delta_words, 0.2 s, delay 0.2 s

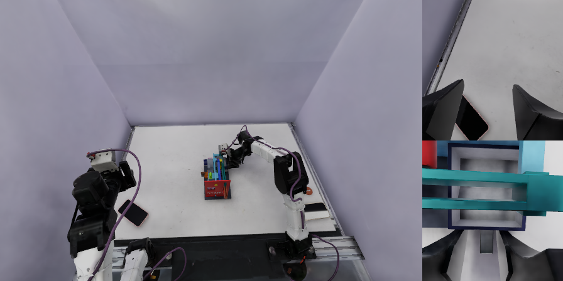R 95 843 484, -69 72 -5, -5 1 100, 35. L -329 555 282, -23 37 90, 97 0 25, 60. Camera 878, 0 79 62, 100 0 0

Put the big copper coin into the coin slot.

R right 19 up 20 away 1 cw 1 close 1 L right 0 open 1
